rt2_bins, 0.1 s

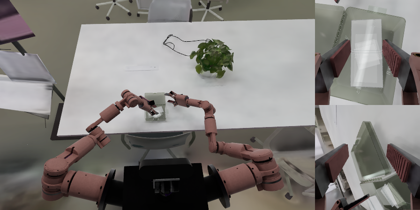R 615 -84 65, 53 64 -55, -43 -36 -83, 57. L 513 6 70, 13 -52 -84, -97 -22 -1, 48. Camera -112 32 1236, 49 -3 -87, -5 -100 1

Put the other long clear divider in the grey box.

0 128 128 128 128 128 128 76 128 127 121 128 128 128 119
